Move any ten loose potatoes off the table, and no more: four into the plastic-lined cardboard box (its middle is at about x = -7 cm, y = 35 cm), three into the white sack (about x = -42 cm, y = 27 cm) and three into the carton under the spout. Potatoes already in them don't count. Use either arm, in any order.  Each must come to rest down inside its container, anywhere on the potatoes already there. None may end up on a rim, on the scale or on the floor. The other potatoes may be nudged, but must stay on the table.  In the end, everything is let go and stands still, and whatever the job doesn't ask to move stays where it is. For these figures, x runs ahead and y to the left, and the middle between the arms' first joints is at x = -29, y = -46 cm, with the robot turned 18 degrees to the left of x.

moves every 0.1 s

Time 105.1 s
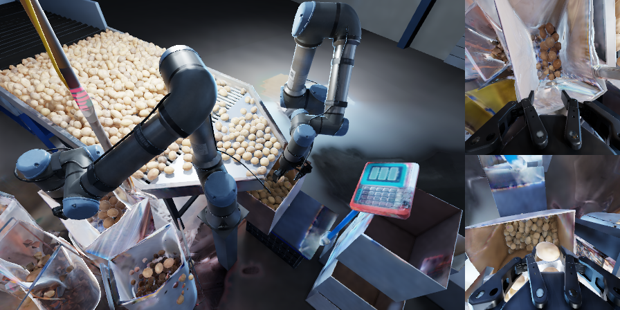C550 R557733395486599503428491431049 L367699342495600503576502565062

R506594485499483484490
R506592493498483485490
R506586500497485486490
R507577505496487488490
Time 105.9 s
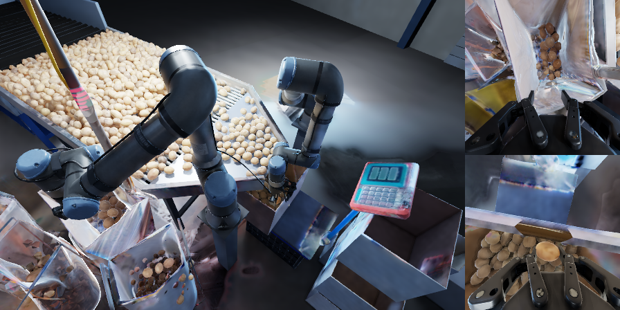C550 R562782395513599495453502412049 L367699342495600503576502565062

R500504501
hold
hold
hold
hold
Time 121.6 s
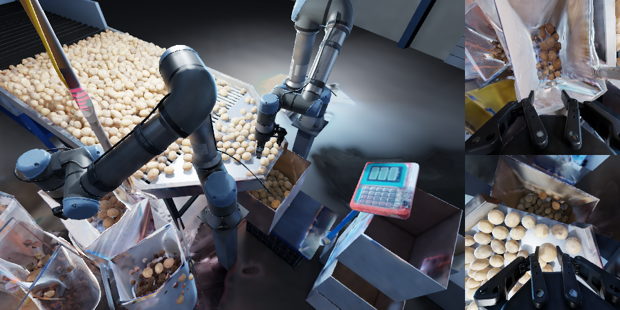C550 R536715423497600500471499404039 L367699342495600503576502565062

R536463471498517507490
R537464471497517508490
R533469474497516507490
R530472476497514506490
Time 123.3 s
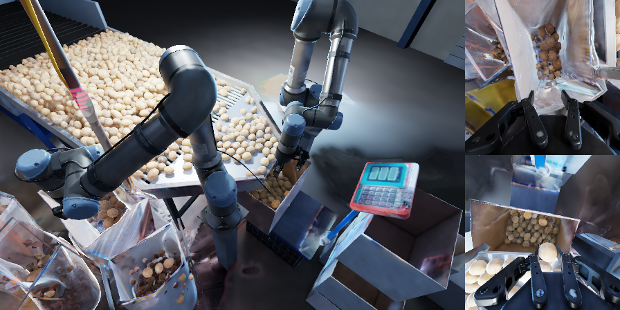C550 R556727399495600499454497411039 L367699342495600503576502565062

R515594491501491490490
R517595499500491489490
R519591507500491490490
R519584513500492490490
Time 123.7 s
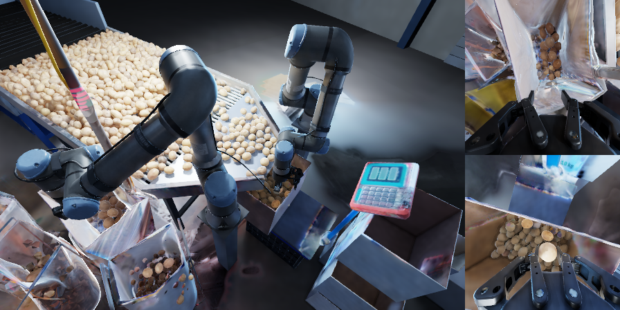C550 R563761398508600499464502407039 L367699342495600503576502565062

R519573517499493491490
R517560519499494492490
R514544517499495494490
R509527512500497497490
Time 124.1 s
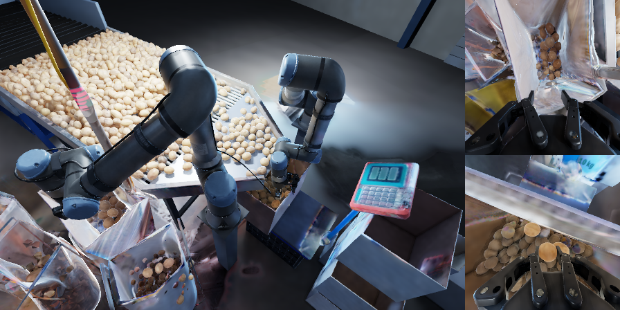C550 R568781404517598498471503404039 L367699342495600503576502565062

R504512506
R502503502
hold
hold
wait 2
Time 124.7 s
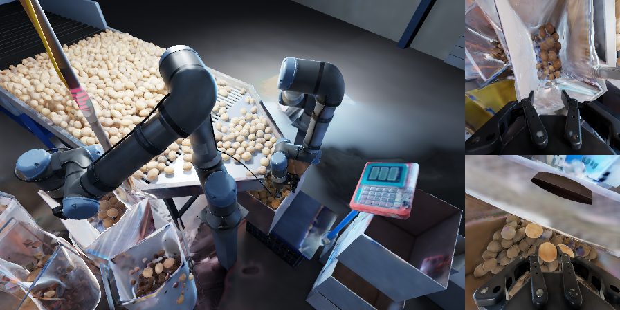C550 R569783405518598498472503404039 L367699342495600503576502565062

R500500500500500500514
R500500500500500500511
R500499500500500500511
R500498500500500500508
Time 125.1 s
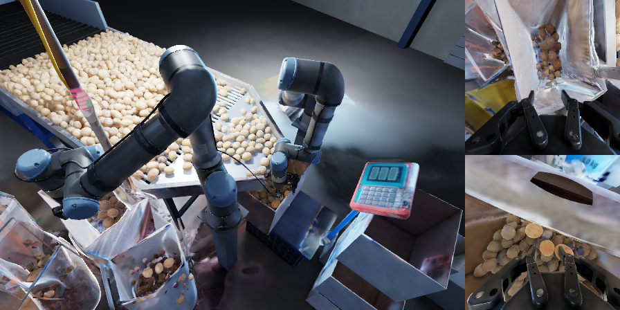C550 R569783405518598498472503404050 L367699342495600503576502565062

R500484501
R500471501
R500454502
R500448503
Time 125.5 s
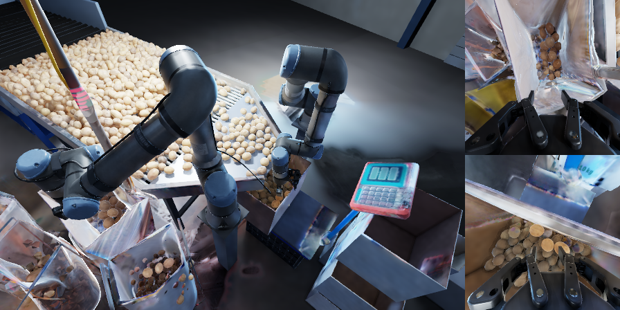C550 R570772405518598499472504404050 L367699342495600503576502565062

R500441503
R500441503
R500441503
R500441503
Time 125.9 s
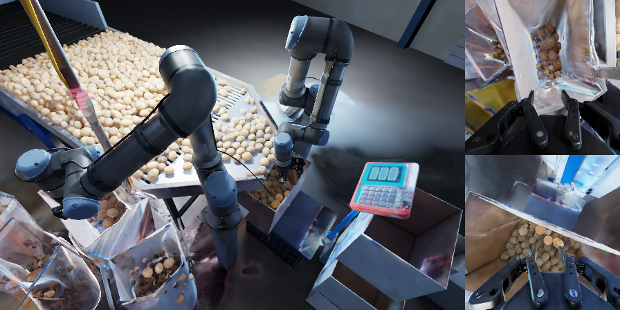C550 R570750407518598499472504404050 L367699342495600503576502565062

R500441503
R500440502
R500441502
R500440502
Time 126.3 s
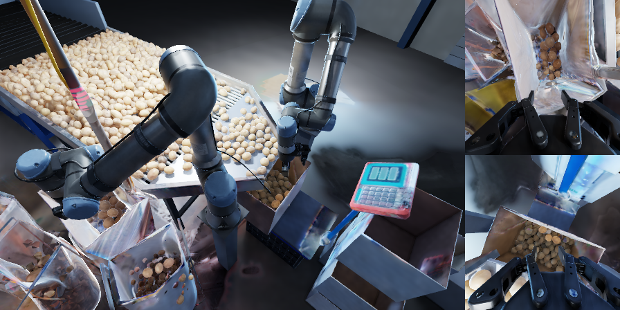C550 R570729408518598499472504404050 L367699342495600503576502565062

R499446502
R500452502
R500472501
R500487500
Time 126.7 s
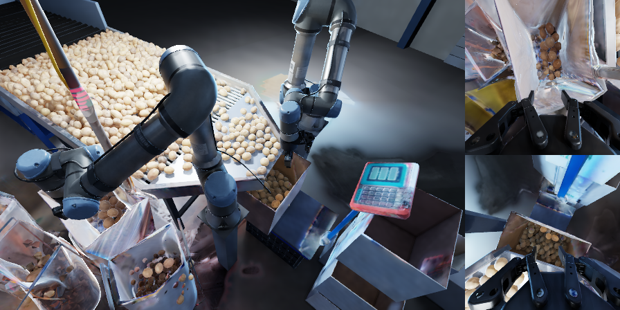C550 R570714409518598498472504404050 L367699342495600503576502565062

hold
hold
hold
hold
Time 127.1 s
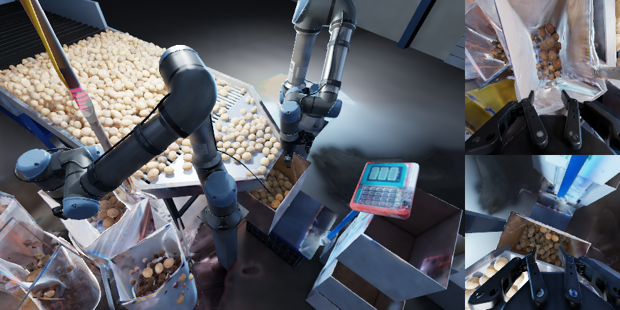C550 R570714409518598498472503404050 L367699342495600503576502565062

hold
hold
hold
hold
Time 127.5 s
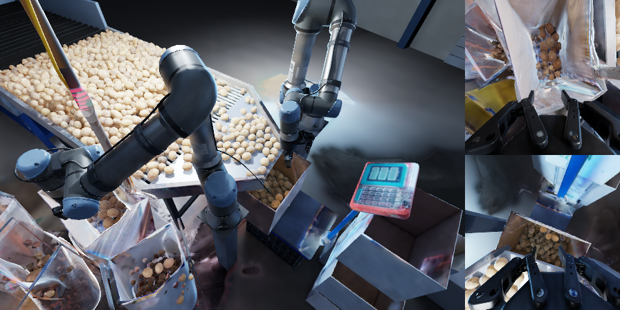C550 R570714409518598498472503404050 L367699342495600503576502565062

hold
hold
hold
hold
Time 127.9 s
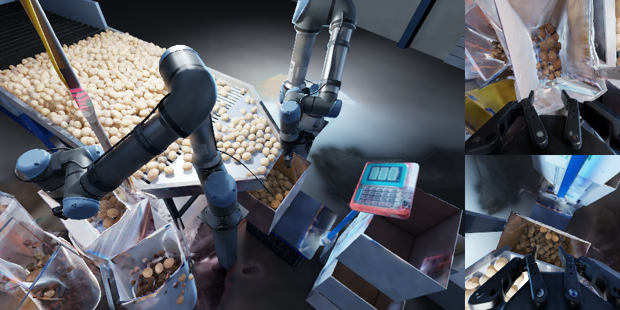C550 R570714409518598498472503404050 L367699342495600503576502565062

done
